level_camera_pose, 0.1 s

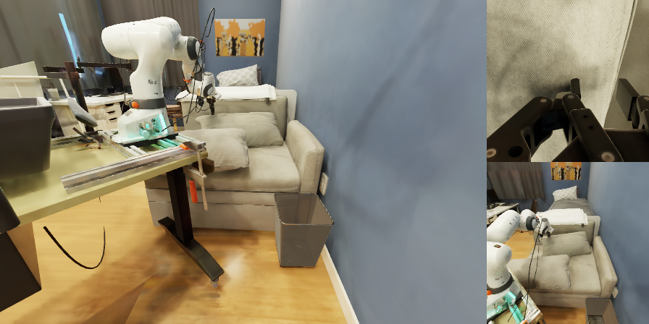R -260 267 1668, -3 86 51, -23 -50 83, 40. Camera 991, 0 40 92, 100 0 0
R435567667497586551477450583040

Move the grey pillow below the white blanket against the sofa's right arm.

R435571670497587550477451584040
